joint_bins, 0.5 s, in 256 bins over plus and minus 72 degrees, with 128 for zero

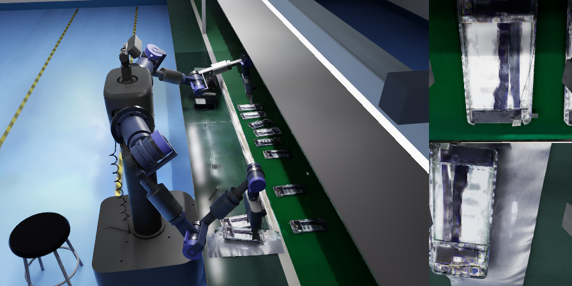R joints 119 -68 -67 -106 13 139 -5, 418 -480 102, 3 -1 -100, 0 -100 1, 90. L joints 34 55 -84 -44 -28 93 6, 672 714 64, 17 0 -99, -1 -100 0, 90. Camera 110 -1553 1289, 12 82 -56, 99 -14 0

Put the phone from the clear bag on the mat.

128 128 128 128 128 128 128 254 126 127 129 127 128 130 129 254
